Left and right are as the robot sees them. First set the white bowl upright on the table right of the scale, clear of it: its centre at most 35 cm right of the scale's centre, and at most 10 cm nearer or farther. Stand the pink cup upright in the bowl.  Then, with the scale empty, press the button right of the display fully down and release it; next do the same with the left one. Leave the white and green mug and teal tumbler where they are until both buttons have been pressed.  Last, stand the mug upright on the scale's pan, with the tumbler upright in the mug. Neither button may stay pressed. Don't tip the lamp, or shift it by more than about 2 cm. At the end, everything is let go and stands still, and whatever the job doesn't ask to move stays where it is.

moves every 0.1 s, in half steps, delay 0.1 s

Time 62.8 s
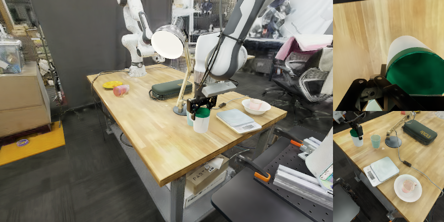C529 R535601414500600500410500457073e588445369

R502496500
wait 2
R498504500
R496504501
R496504501
R496504501
R496504501
R496504501
R496504501
R520502518
R545502535
R567502553
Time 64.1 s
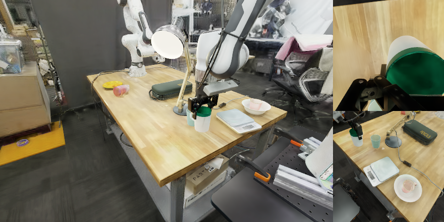C529 R537600415500600501410500457073e590444369

R583500562
R589500562
R569500544
R567498543502498502490
R567498543
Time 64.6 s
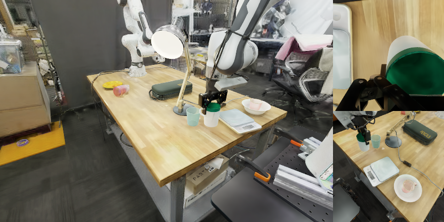C529 R551600426500600500410500457073e596444372

R575496551
R563496544
R566496549
R566494551505498503490
R574494559505498503490
